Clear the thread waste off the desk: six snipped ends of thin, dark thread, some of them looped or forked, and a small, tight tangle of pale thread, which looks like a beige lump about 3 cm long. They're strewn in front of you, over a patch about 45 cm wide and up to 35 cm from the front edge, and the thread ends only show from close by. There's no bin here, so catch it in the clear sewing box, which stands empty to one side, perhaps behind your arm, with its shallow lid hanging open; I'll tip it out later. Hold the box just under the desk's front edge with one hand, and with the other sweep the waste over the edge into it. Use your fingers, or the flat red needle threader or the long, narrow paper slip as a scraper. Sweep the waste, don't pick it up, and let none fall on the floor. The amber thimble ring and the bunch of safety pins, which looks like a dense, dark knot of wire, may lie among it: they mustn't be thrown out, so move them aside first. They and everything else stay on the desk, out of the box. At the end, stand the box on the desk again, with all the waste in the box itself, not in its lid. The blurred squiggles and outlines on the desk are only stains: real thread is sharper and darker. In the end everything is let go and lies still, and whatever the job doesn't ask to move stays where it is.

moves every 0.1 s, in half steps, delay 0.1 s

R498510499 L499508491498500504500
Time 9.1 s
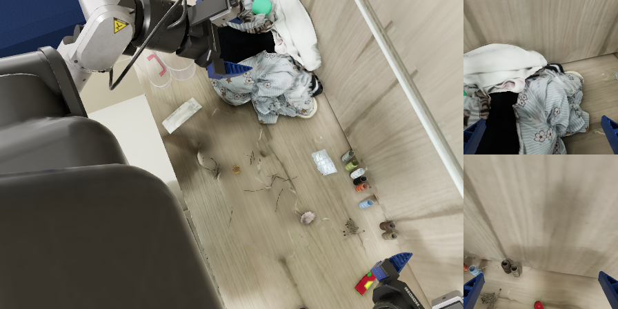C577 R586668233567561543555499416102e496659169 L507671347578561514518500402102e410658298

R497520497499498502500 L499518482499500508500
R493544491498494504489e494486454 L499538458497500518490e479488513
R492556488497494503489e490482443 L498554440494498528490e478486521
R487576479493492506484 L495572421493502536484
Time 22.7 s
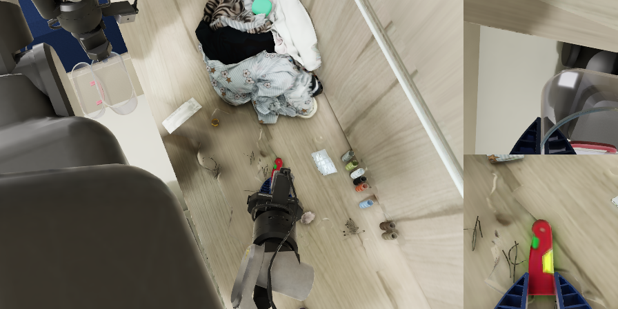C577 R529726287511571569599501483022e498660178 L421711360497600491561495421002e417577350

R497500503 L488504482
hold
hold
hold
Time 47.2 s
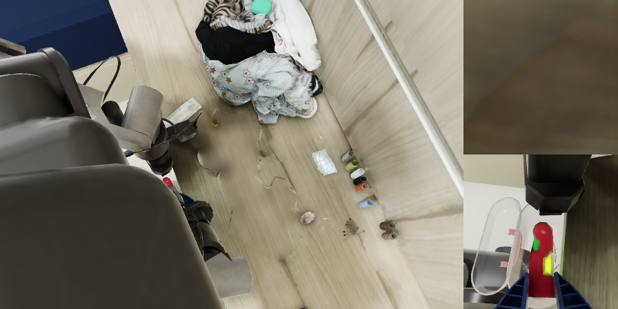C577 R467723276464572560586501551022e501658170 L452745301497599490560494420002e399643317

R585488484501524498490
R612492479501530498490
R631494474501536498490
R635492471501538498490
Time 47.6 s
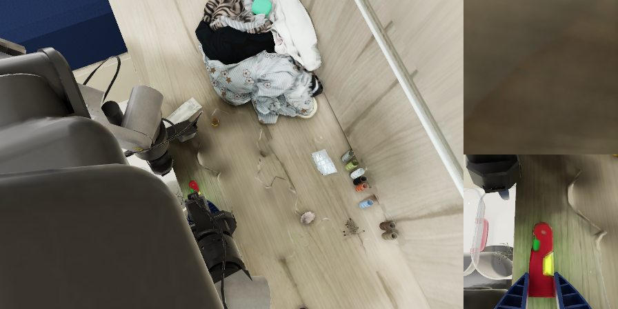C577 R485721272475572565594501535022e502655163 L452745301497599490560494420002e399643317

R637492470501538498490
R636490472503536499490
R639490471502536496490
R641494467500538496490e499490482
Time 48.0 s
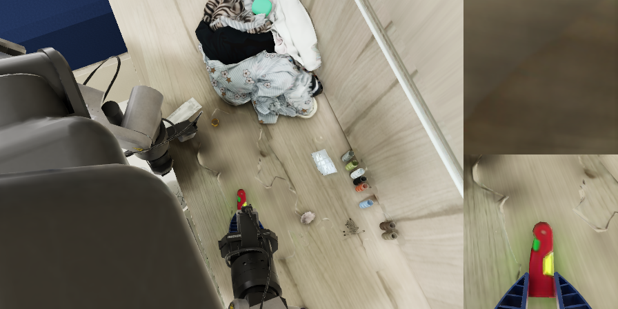C577 R511720266493572569600502509022e504651155 L452745301497599490560494420002e399643317

R638492468502538496490
R638492468501538498490
R630492471501536498490
R622490474502532496490
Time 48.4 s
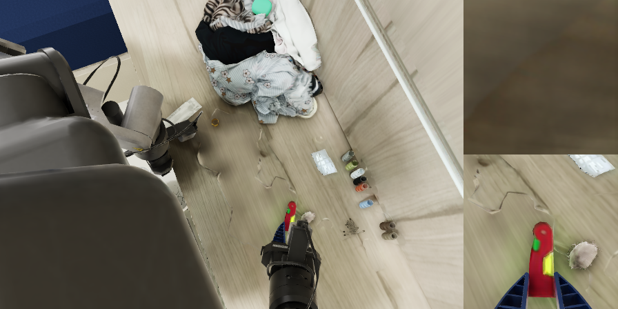C577 R538720259512572568598501482022e504650153 L452745301497599490560494420002e399643317

R590498484502522496490
R562506492502514496490
R530518500503508499490
R516526503
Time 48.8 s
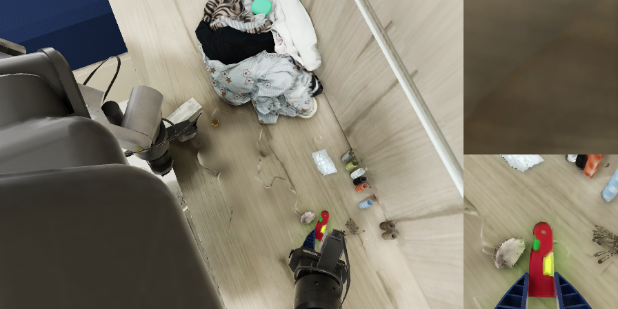C577 R553722255522572566595500468022e506650154 L452745301497599490560494420002e399643317

R507520505
R507510505
R507500505
R504498502
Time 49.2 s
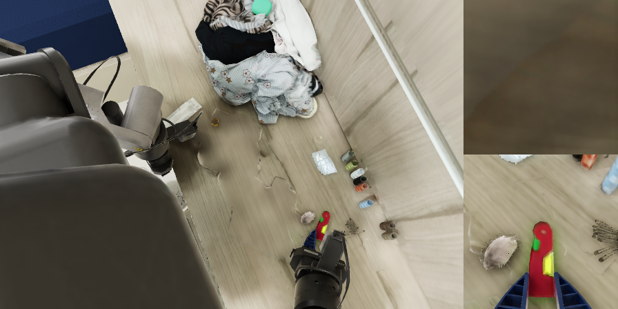C577 R554726255523571566594501467022e506651156 L452745301497599490560494420002e399643317

R504498502
R504498502
R504498502
R504498502
R504498502
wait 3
R491498507
R479496513
R462496523501498503490
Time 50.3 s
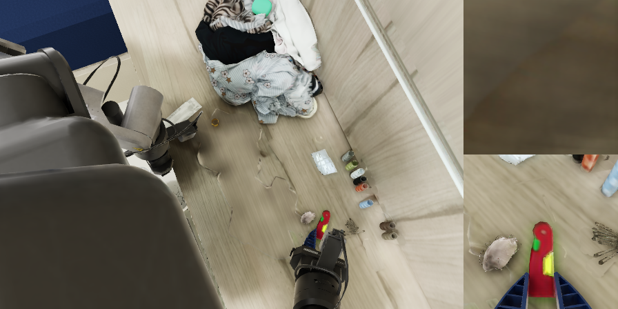C577 R552726256523572566595499467022e504652157 L452745301497599490560494420002e399643317

R455498529
R451498533502496501490
R449498532
R450498531501498503490
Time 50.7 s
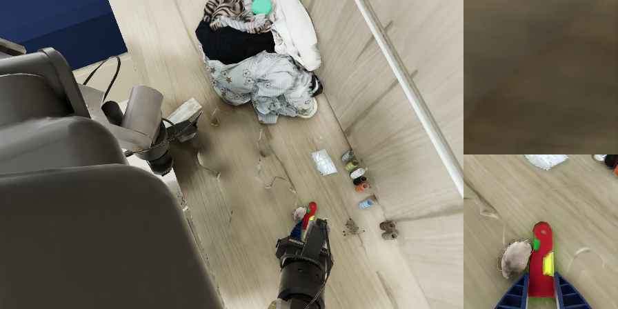C577 R545726261522572566595499470022e500654159 L452745301497599490560494420002e399643317

R447498532501496503490
R447498532
R448498530501496503490
R447498532501492503490
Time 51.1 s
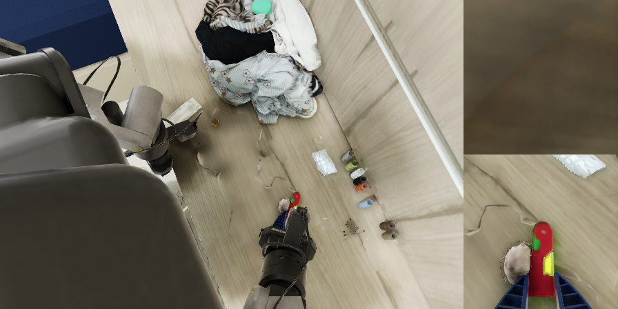C577 R535726267520572567596499472022e494657163 L452745301497599490560494420002e399643317

R450498531502488501490
R450498531502488501490
R452498530502488501490
R450498531502486501490
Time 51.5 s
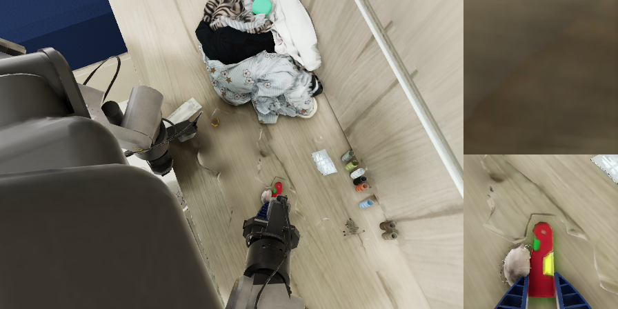C577 R525726273514571568598500480022e492658166 L452745301497599490560494420002e399643317

R452498530500486500490
R452498530499488502490
R451498529499488502490
R451498527500482500490
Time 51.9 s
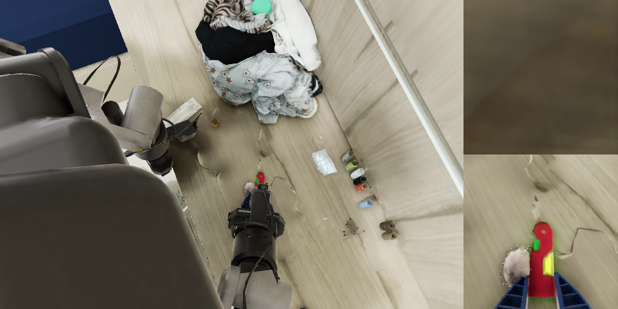C577 R515726280507572569599500490022e492659169 L452745301497599490560494420002e399643317

R450498526502478501490
R450498524502476501490
R451498522500474500490
R452498521500474500490
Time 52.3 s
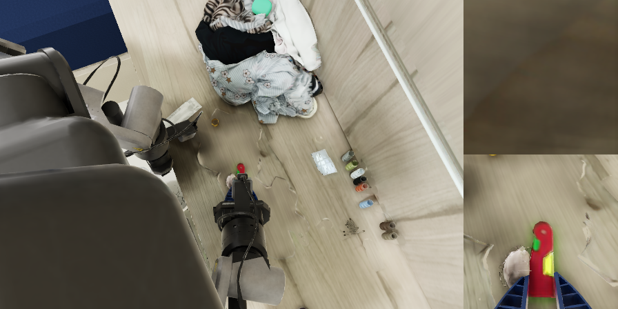C577 R505726284496571570600501505022e495659172 L452745301497599490560494420002e399643317

R452498521501474498490
R450498515500474500490
R447498512500474500490
R449498508500474500490
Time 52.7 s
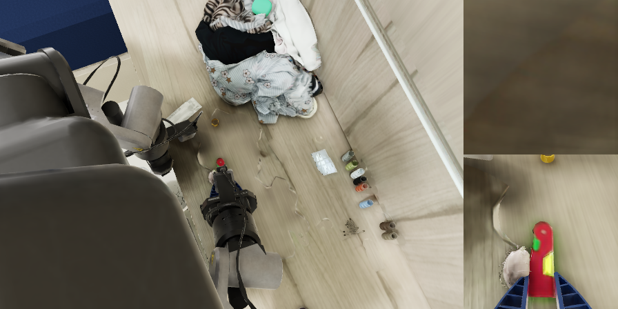C577 R493726288482572567596500526022e502659176 L452745301497599490560494420002e399643317

R446498505502474501490
R448498499500476500490
R450498496500476500490
R456498496500482500490
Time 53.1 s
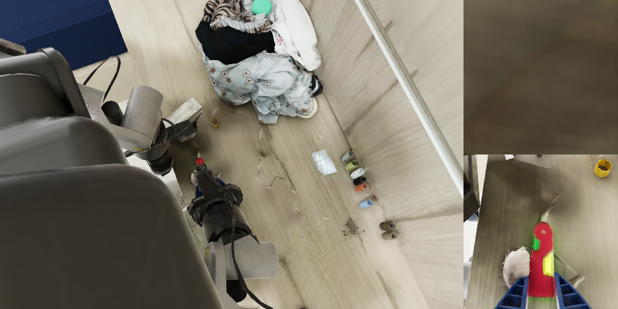C577 R482726288469572563590500544022e505659179 L452745301497599490560494420002e399643317

R467498496500490500490
R467498495502490501490
R466498492502490501490e510498502
R467498490499492502490
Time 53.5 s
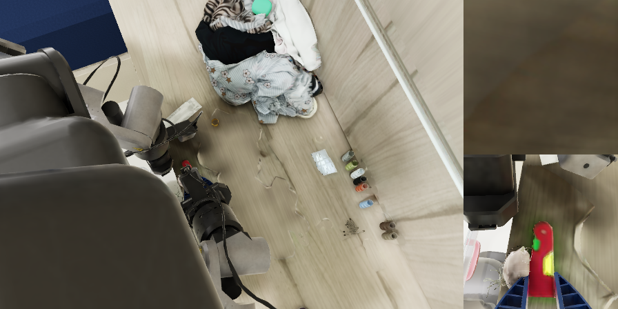C577 R476726287465571561587500550022e506659180 L452745301497599490560494420002e399643317

R472498490500492500490
R473498493500492500490
R475498493500492500490
R485498495
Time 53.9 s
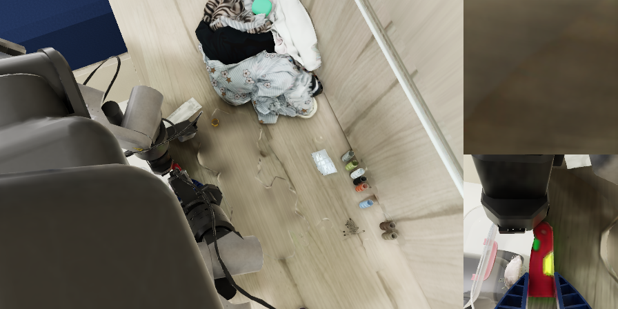C577 R471726285462572559584500555022e507658181 L452745301497599490560494420002e399643317

R492498499
R496498500
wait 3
R509494493499504502490 L487500505
R519490486499506502490 L476500509
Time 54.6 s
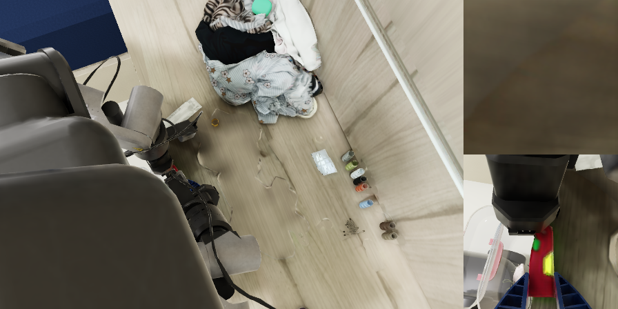C577 R470725285461572558583500555022e507658179 L452745301497599490560494420002e398642318

R548490469500516500490 L453500519
R571486457500524500490 L441500527
R594492445500534500490 L442486543
R605496443500538500490 L457472555
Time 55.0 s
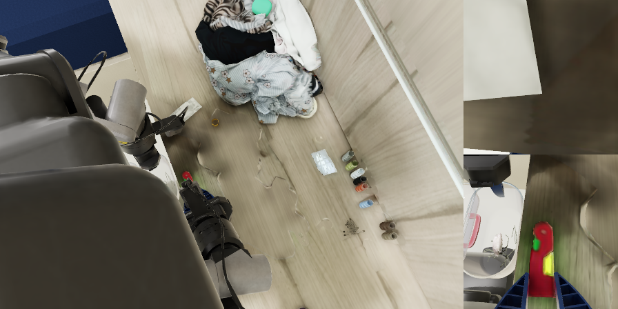C577 R483722277471571564591500541022e507655168 L441744306496599490560494420002e393634321

R608500436500540500490 L462454577
R612498437501540498490 L458444593e480414541
R611500435500540500490 L455438605e484406541
R613500435500540500490 L453436604
